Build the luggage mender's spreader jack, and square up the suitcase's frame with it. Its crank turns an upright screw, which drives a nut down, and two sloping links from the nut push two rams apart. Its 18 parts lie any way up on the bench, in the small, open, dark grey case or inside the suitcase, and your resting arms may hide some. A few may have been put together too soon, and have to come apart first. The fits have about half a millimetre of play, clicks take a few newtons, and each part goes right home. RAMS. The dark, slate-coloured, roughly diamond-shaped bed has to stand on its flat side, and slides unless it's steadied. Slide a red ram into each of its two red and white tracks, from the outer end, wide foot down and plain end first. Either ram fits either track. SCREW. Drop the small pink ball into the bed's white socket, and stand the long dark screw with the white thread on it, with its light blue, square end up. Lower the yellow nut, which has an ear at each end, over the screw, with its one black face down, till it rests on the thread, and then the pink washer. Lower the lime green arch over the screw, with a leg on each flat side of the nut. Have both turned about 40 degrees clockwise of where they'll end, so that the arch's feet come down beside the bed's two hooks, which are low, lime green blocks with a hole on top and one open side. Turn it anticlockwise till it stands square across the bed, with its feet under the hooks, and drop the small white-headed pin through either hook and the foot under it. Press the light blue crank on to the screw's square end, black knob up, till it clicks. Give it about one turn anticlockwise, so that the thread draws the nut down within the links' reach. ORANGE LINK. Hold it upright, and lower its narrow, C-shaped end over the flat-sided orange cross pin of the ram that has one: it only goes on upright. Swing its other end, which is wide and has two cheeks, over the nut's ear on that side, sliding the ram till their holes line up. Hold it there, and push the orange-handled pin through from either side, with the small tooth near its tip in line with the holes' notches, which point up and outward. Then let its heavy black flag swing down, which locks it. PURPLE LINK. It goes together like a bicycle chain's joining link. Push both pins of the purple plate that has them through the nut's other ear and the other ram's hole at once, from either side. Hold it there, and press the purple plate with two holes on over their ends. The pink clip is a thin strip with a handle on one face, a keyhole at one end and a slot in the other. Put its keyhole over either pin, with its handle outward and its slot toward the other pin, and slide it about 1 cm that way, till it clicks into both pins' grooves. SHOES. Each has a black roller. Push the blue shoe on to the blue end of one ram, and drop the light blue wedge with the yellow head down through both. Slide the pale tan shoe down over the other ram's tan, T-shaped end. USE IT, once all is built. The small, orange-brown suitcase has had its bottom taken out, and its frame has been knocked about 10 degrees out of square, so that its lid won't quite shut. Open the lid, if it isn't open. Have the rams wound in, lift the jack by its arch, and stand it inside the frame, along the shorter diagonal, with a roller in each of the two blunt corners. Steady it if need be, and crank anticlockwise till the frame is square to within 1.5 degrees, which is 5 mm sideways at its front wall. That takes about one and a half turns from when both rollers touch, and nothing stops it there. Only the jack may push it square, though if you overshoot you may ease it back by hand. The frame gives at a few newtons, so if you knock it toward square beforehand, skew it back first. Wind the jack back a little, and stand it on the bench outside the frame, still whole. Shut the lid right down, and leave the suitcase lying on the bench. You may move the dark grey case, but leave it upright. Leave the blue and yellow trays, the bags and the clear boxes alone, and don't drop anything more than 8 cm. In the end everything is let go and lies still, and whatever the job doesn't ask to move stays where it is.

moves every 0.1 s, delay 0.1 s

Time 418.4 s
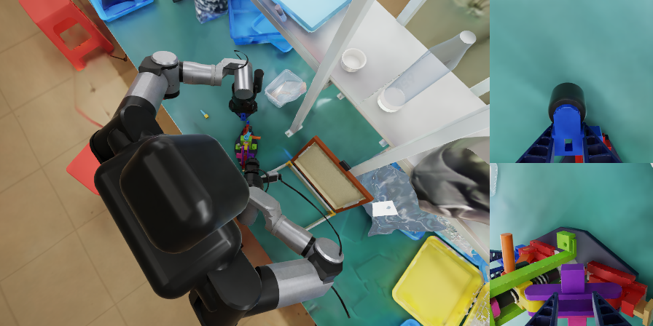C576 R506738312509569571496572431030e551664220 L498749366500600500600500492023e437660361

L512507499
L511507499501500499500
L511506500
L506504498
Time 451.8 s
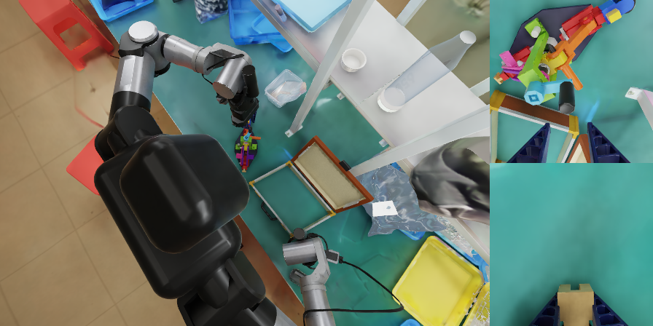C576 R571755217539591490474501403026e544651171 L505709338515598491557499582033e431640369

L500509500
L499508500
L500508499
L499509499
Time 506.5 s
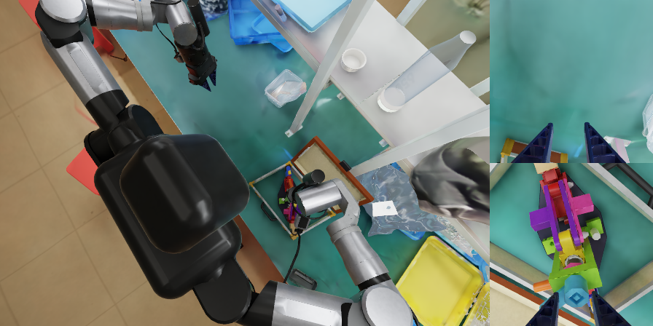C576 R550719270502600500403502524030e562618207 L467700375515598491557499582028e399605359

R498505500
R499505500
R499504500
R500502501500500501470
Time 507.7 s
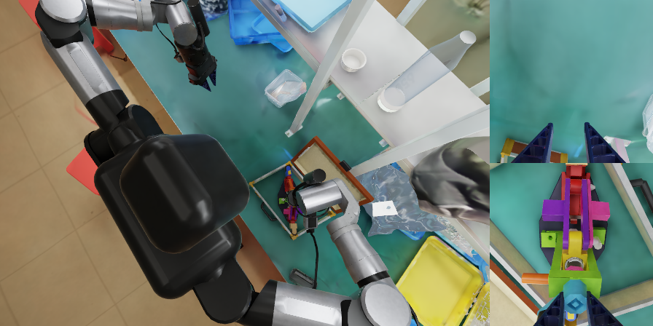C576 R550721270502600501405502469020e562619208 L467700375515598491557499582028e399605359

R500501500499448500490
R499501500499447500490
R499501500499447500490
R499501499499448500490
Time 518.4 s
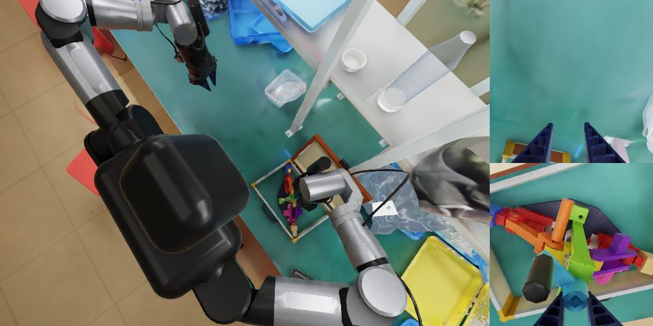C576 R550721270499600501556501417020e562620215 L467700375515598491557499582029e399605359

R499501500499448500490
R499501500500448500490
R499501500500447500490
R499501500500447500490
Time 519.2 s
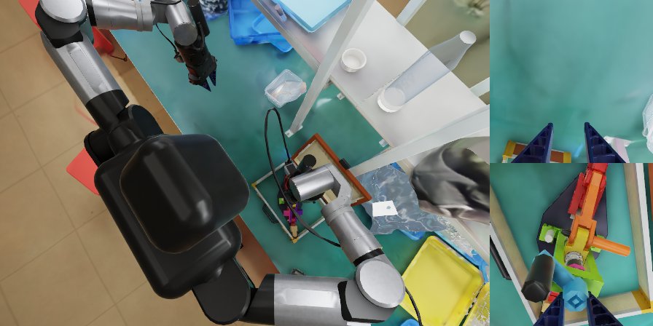C576 R550721270499600500582501557020e562619217 L467700375515598491557499582029e399605359

R499501499499448500490
R499500499499448500490
R499500499500448501490e501501490
R499501499500471501490e501503492
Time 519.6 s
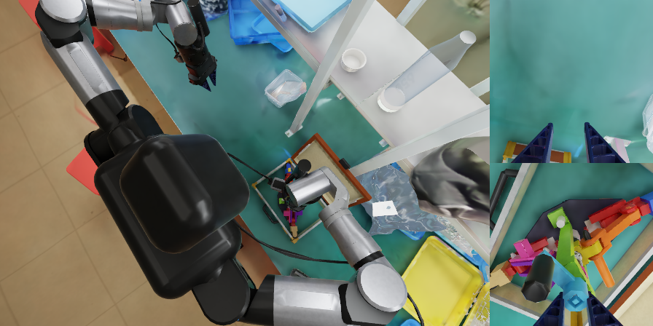C576 R550721270500600498517501598020e562618216 L467700375515598491557499582029e399605359

R499501499500494500490
hold
hold
hold
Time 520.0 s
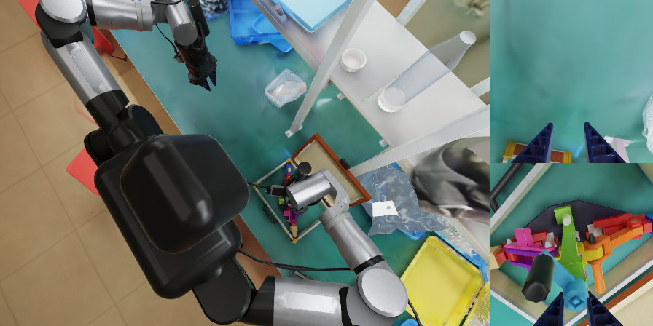C576 R550721270500600499512501599020e562619215 L467700375515598491557499582029e399605359

hold
R499500499500523500490
R499500499500546500490
R499501500500552501490
R500500500500552501490
R500500500500553500490
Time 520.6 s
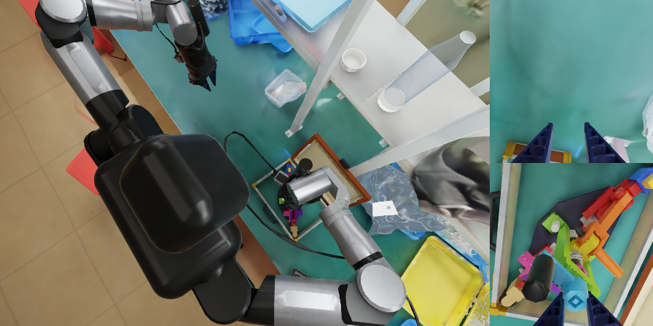C576 R550721270499600500576501565020e562620216 L467700375515598491557499582029e399605359

R500500500499553500490
R500500500500553500490
R500500501500553500490
R500500500500553500490
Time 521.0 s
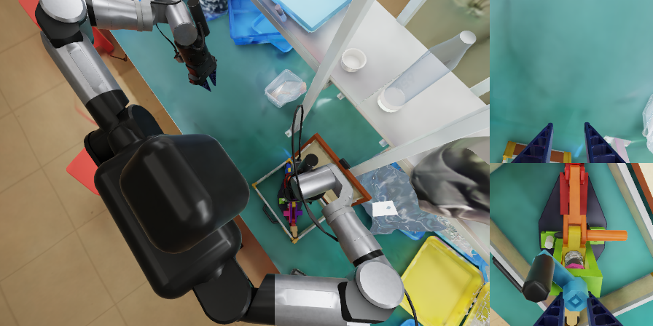C576 R550721270499600500600501490020e562621217 L467700375515598491557499582029e399605359

R500500501500553500490
R500500501501553500490
R500500501501554500490
R500500500500553501490
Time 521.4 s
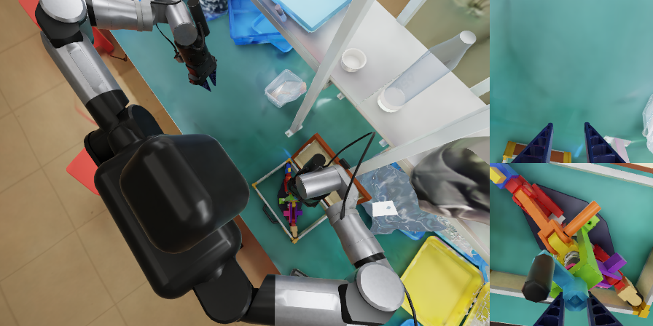C576 R550721270500600501562500421020e562621215 L467700375515598491557499582029e399605359

R500500500500553501490
R500500500501553500490
R500500500501553500490
R500500499500553500490
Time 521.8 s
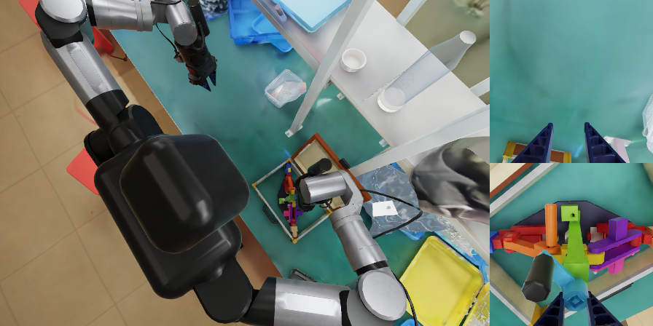C576 R550721270500600501486501401020e562621212 L467700375515598491557499582029e399605359

R500500499500553500490
R500500499500552500490
R500500499500552500490
R500500500500552500490
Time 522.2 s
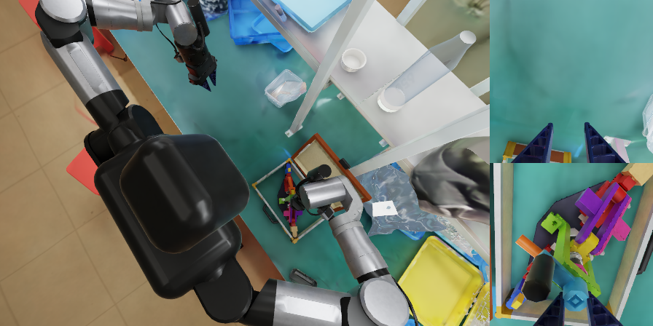C576 R550721270501600500419501442020e562621209 L467700375515598491557499582029e399605359

R500500500500552500490e500505494
R499500499500553500490e500506495
R499500499500553500490
R499500499500530500490
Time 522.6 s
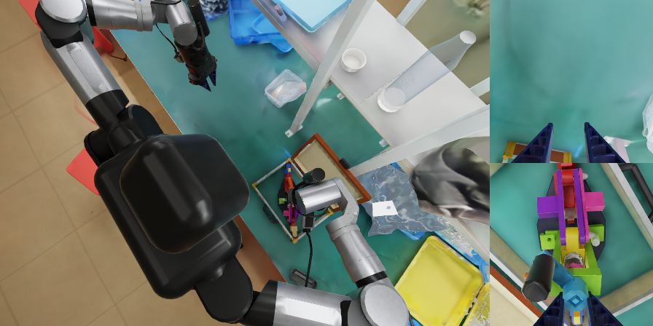C576 R550721270501600500402501519020e562621207 L467700375515598491557499582029e399605359

R499500500500506500490
hold
hold
R499500500500500500540
R499500500500500500540
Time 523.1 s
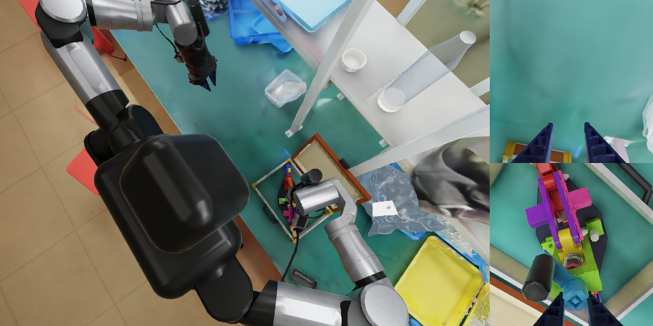C576 R549721270501600499403501524027e562622207 L467700375515598491557499582029e399605359

R500500501500500500533
R501499501500500500513
hold
hold
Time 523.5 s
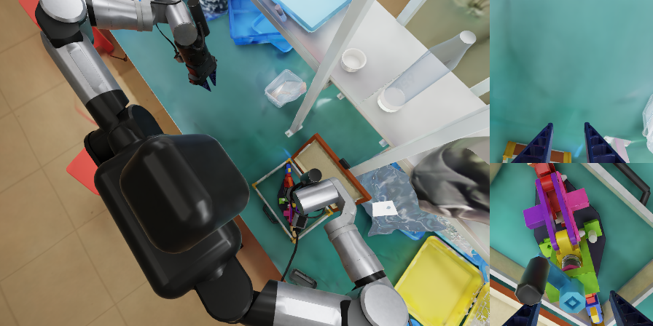C576 R549721270501600499403501524059e562622207 L467700375515598491557499582029e399605359

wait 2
R501501500501493500500
R501502500501487500500
R500503499500486500500
R500504499500486500500
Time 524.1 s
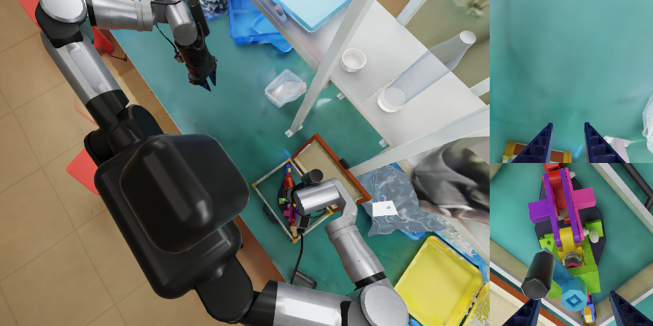C576 R550721270501600500400501509059e562622207 L467700375515598491557499582029e399605359

R499505499500490500500
R499506499500495500500
R499506499500497500500
R499506498500497501500
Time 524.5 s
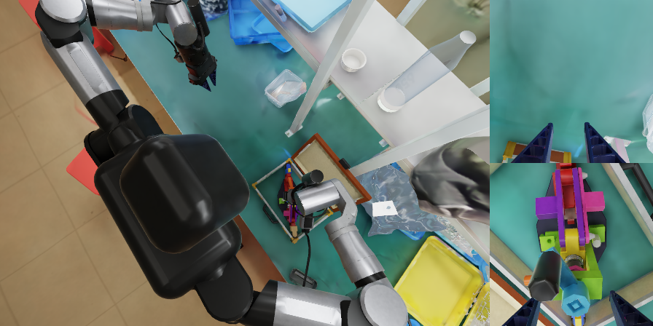C576 R550723270502600501400502499059e562622207 L467700375515598491557499582029e399605359

R499505498
R499505498
R499505499
R499505499
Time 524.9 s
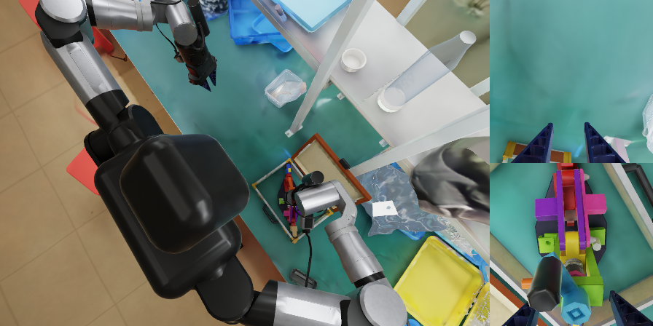C576 R550724270501600501400501497059e562623207 L467700375515598491557499582029e399605359

R499505498
R499505498
R499506498
R499506499
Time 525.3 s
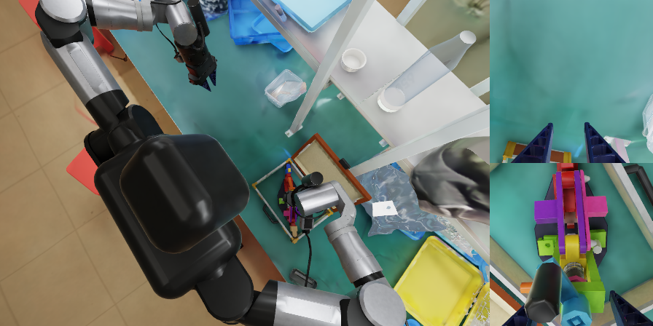C576 R550726269501600501400501497059e562624207 L467700375515598491557499582029e399605359

R499505499
R499503499499500500460
R499502499499500500460
R499501499500500500460
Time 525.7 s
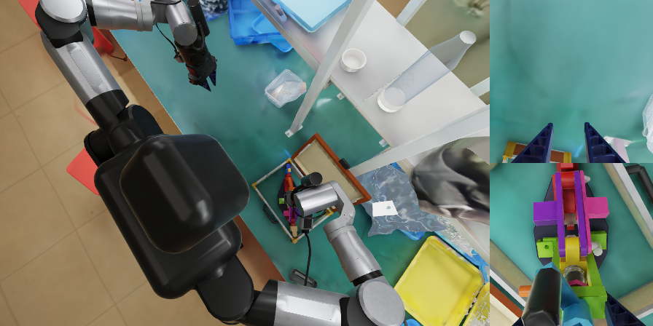C576 R550727269501600500400501497046e562624207 L467700375515598491557499582029e399605359

R499501499500500500460
R499501499500500500460
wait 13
R499495499
R499490499
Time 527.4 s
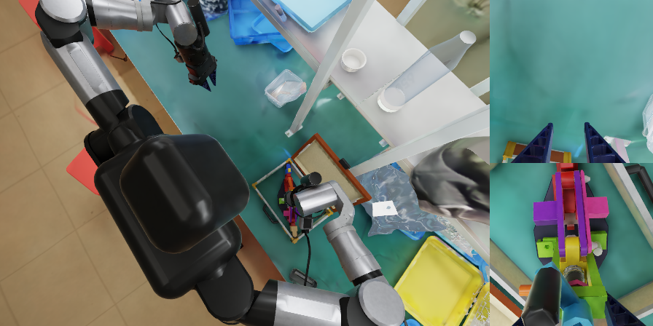C576 R549726269501600500400501497046e562624207 L467700375515598491557499582029e399605359

R500485500
R502483502
R502482503
R502482503
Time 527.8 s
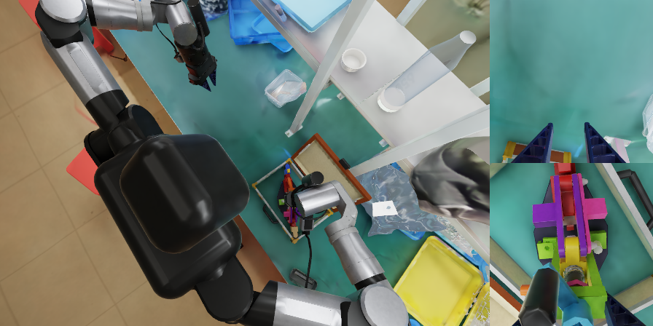C576 R549721268501600499400501497046e562621206 L467700375515598491557499582029e399605359

R502488503
R502488504
R501484503
R501481504
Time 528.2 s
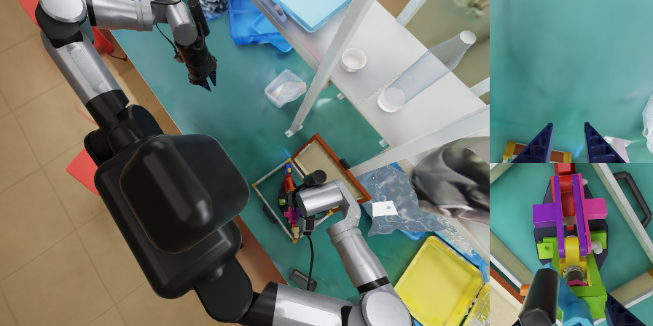C576 R549717268500600499400500497046e562619205 L467700375515598491557499582029e399605359

R501485504
R501485503
R502483503
R502481504
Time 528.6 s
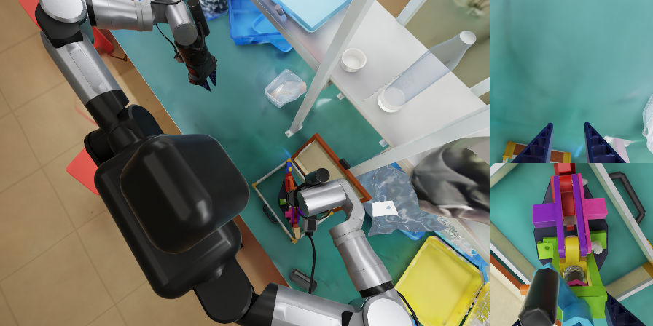C576 R549712268500600499400500497046e561616204 L467700375515598491557499582029e399605359

R501484504
R501490503
R501495503
R501497503
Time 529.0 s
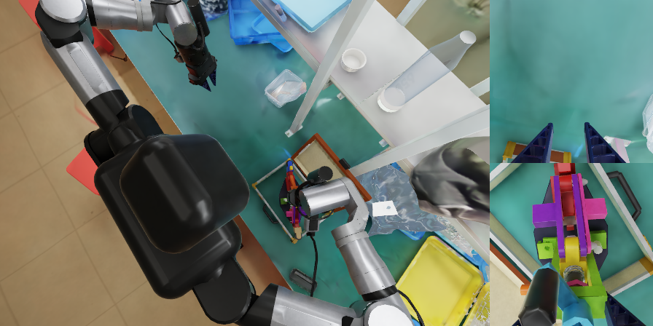C576 R549708268501600499400501497046e561615203 L467700375515598491557499582029e399605359

R501497503
R501497503
R501497503
R501497502
R501498501
hold
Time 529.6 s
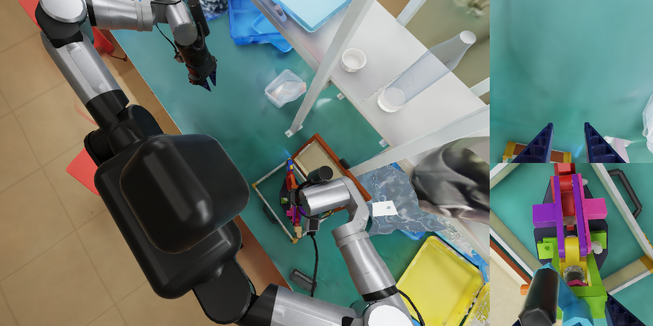C576 R549708269501600500400501497046e561614203 L467700375515598491557499582029e399605359

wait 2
R502499494
R504499489
R504500486
R503500486
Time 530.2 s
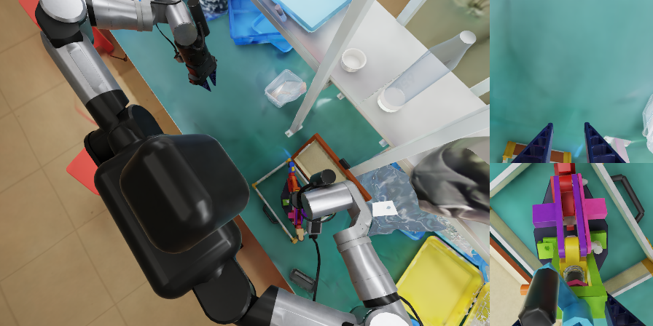C576 R551707265502600500400502497046e560614199 L467700375515598491557499582029e399605359

R503500485
R502501487
R503502488
R505502488
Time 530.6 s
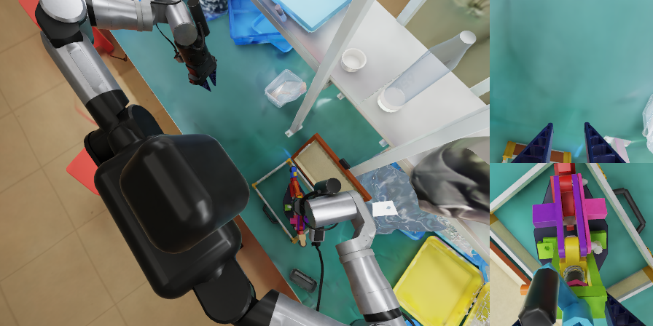C576 R552707260501600501400501496046e559613194 L467700375515598491557499582029e399605359

R507502486
R507502486
R506502486
R506501487
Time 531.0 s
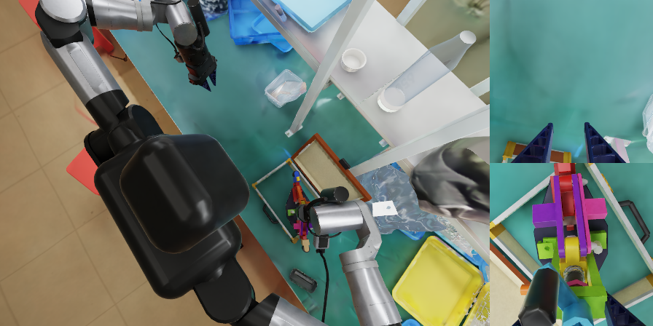C576 R556707255502600501400502496046e557612189 L467700375515598491557499582029e399605359

R504501491
R505502491
R507502490500501501490
R509502487
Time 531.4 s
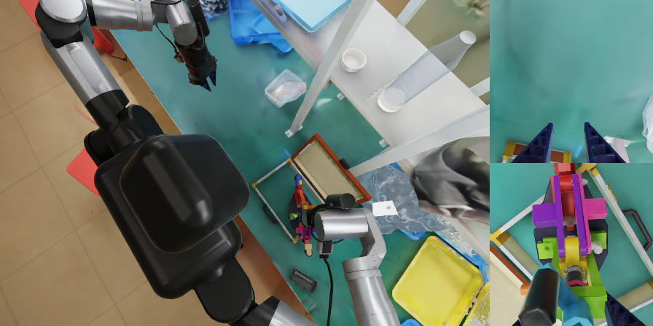C576 R558706251501600500400501496046e556611186 L467700375515598491557499582029e399605359

R508502488
R508502487500502500490
R509502487
R507502489
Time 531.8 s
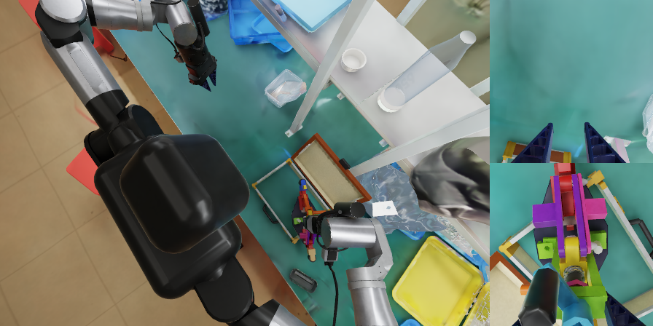C576 R562707247501600501400501498046e554611182 L467700375515598491557499582029e399605359

R507502490
R507502489
R509502487
R509502487499502500490
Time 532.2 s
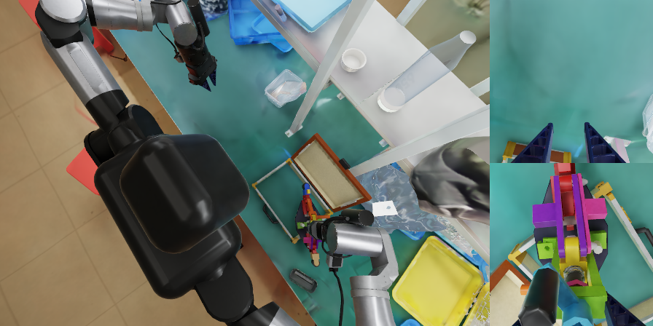C576 R565707243501600501400501498046e552610179 L467700375515598491557499582029e399605359

R509502487
R509502487
R507502489
R507502490
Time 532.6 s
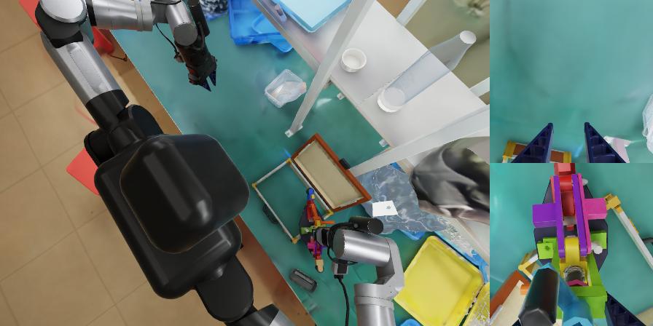C576 R569707238502600500400502499046e550610176 L467700375515598491557499582029e399605359

R507502488
R509502486500502501490
R509502487
R509502487
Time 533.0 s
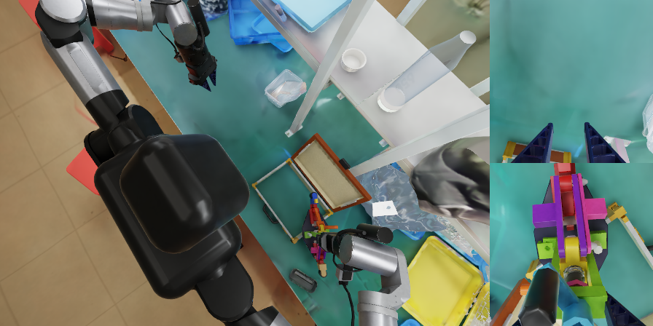C576 R572707234501600500400501500046e549609174 L467700375515598491557499582029e399605359

R509502487
R507502489
R507502490
R508502489500502500490
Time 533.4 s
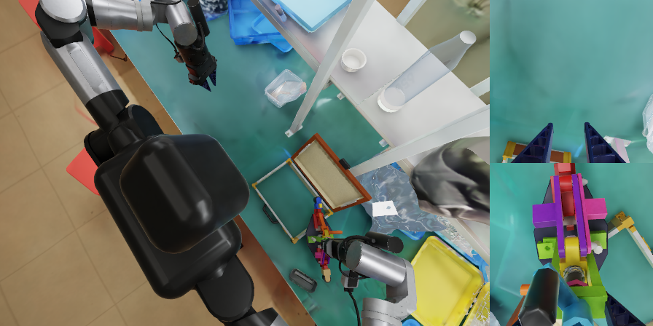C576 R575707230501600500400501500046e547609172 L467700375515598491557499582029e399605359

R510501486
R509501486
R509502487
R509502487
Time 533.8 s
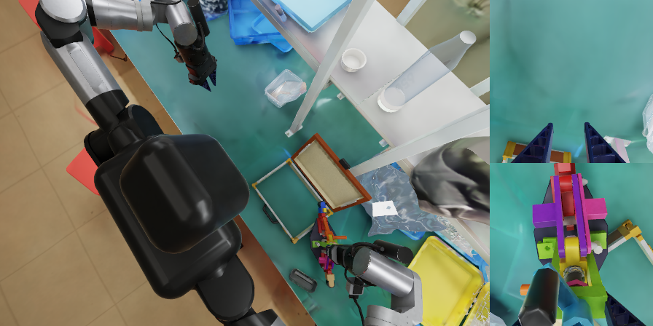C576 R579707225501600500400501501046e546608171 L467700375515598491557499582029e399605359

R507502489
R507502489
R508502488500502500490
R510502486
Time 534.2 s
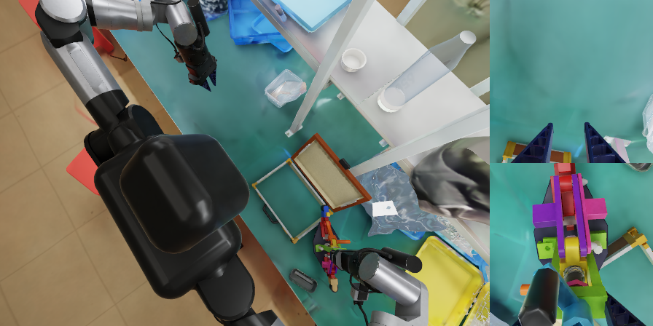C576 R582707221501600500400501501046e545608170 L467700375515598491557499582029e399605359

R509502486
R509502487
R509501486
R507501489
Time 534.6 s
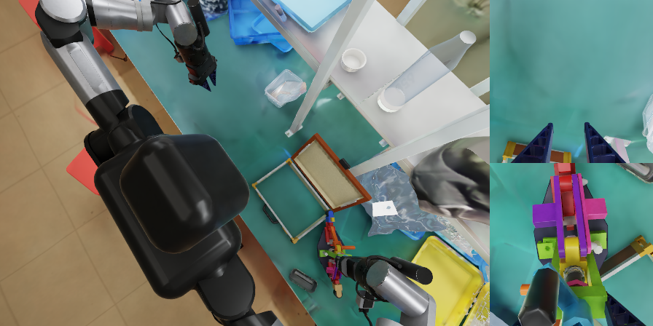C576 R586707216501600500400501502046e545608169 L467700375515598491557499582029e399605359

R507502488
R508502488500502501490
R510502486
R509502486
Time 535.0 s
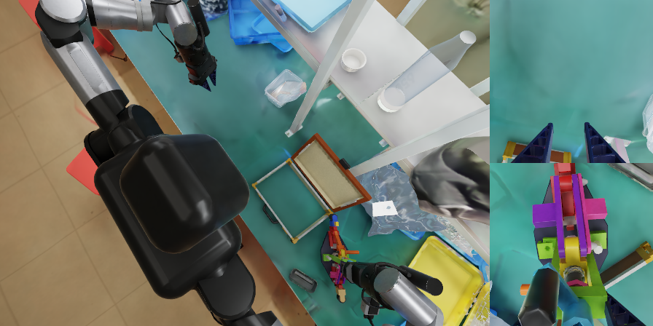C576 R589707212501600501400501503046e544608169 L467700375515598491557499582029e399605359

R508503486
R508502486
R507502489
R505506490
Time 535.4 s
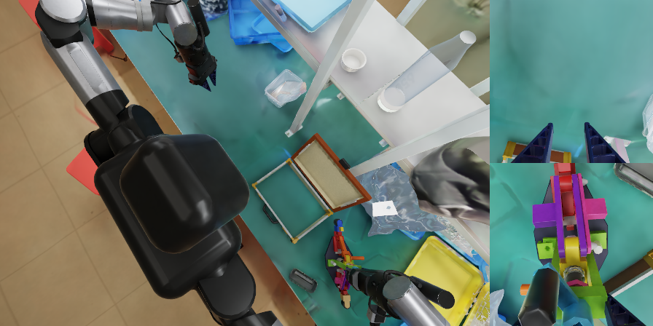C576 R593707207501600501400501504046e545609169 L467700375515598491557499582029e399605359

R505511491499501500490
R505513490
R506512490
R503508492
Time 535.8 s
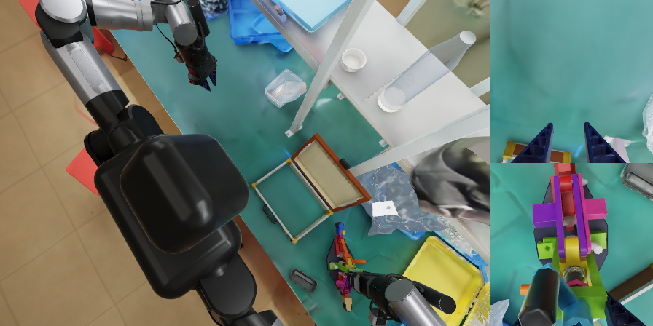C576 R595711204502600500400502504046e545610169 L467700375515598491557499582029e399605359

R501510496
R500513499
R499515499
R499513498
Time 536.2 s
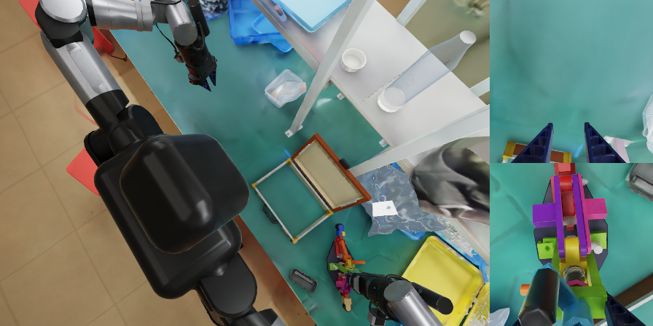C576 R596715204502600500400502504046e547611170 L467700375515598491557499582029e399605359

R499512498
R499511498
R499509498
R499508498
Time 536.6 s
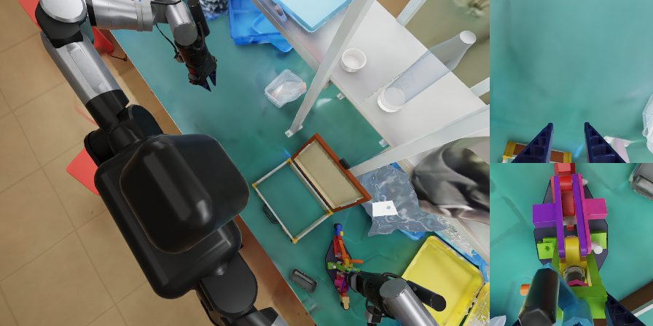C576 R595719204502600500400502504046e548613171 L467700375515598491557499582029e399605359

R499508498
R499509499
R499508498
R499507498
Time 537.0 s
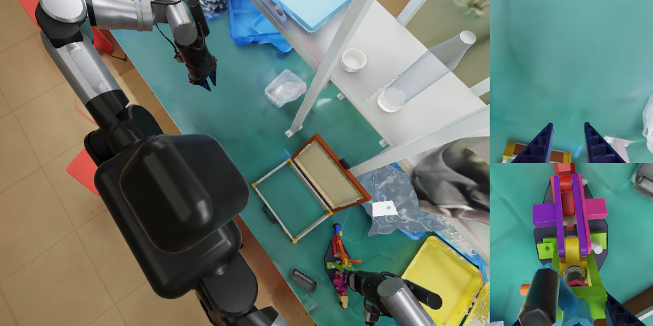C576 R595721204502600500400502504046e548614172 L467700375515598491557499582029e399605359

R500507498
R500506499
R499506498
R499506498
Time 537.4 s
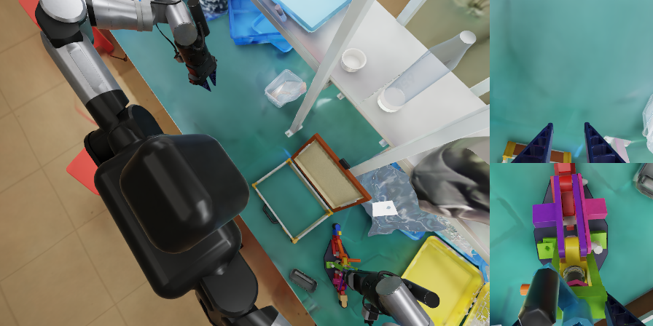C576 R596723204502600500400502504046e549614172 L467700375515598491557499582029e399605359

R499506498
R499505499
R499506498
R499506498
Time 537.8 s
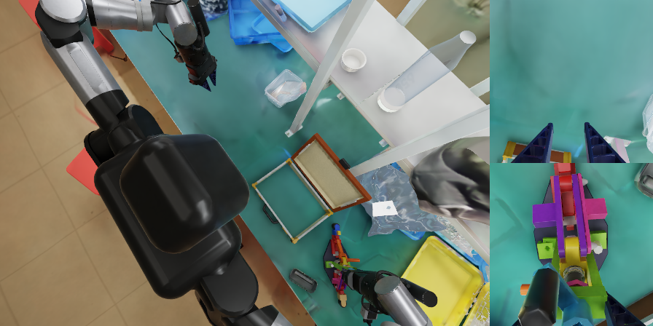C576 R596725204502600500400502504046e549615173 L467700375515598491557499582029e399605359

R499506498
R499506498
R499506498
R499504498
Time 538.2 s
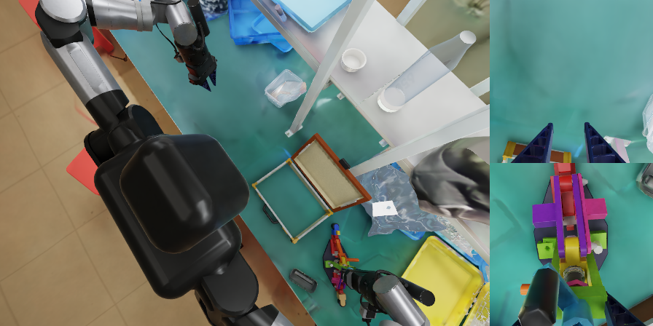C576 R596726204502600500400502504046e550616173 L467700375515598491557499582029e399605359

R499503498
R499503498
R499503498
R498502498
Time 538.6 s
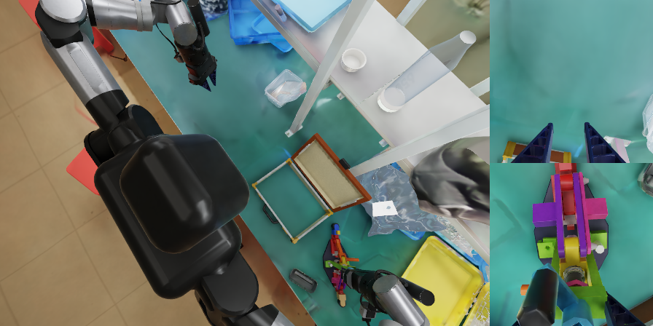C576 R596727204502600500400502504046e550616173 L467700375515598491557499582029e399605359

R498502498
R498502498
R499502498
R499502498
R498501498
R498501498
R498502499
R498502499
R499501498
R499501498
R499501499
hold
R499500500
R499500500
R499500500500500501514
R499500500500500501512
R499500500500501500510
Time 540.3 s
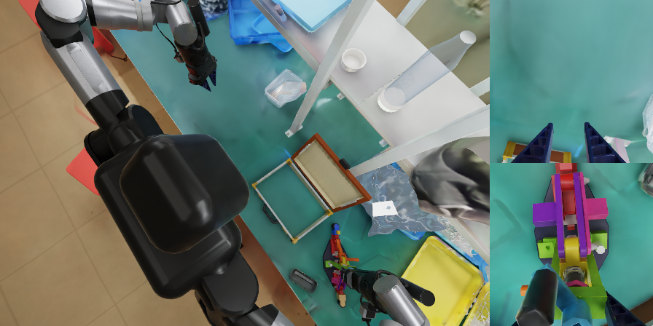C576 R595727203501600500400501504056e550616173 L467700375515598491557499582029e399605359

R501498502
R501498501
R502498501
R502493501
